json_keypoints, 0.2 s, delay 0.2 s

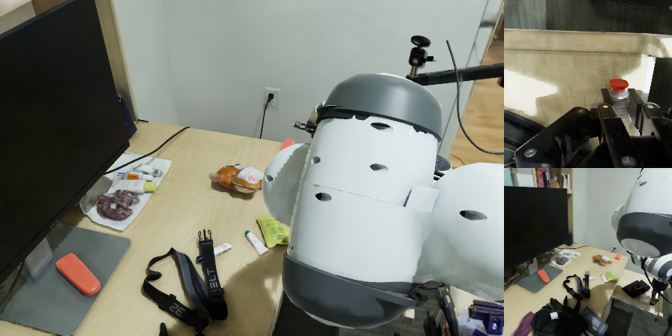R 235 -266 -36, 0 3 -100, -12 99 3, 21. Camera 284 386 779, 29 -71 -64, -92 -38 0
{"arm": {"points": [234.6, -269.4, 84.1, 237.5, -286.6, -36.3, 232.6, -246.0, -35.3]}}

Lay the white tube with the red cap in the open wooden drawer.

{"arm": {"points": [233.0, -275.5, 63.6, 233.9, -285.5, -56.4, 231.3, -265.7, -56.4]}}
